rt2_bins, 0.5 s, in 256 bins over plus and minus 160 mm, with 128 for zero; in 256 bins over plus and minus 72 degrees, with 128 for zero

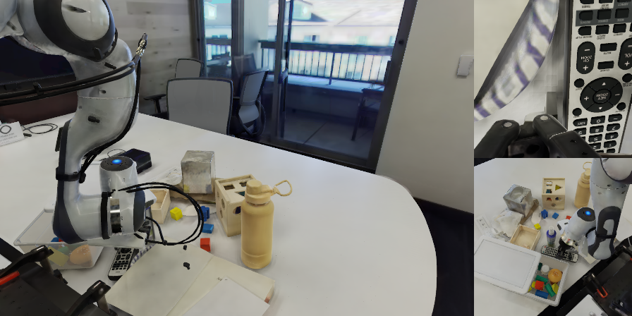R 419 87 25, 12 26 -96, -55 82 16, 60. Camera 7 -536 648, 78 45 -44, 50 -87 -1

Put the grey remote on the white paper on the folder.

0 128 128 128 128 128 128 82
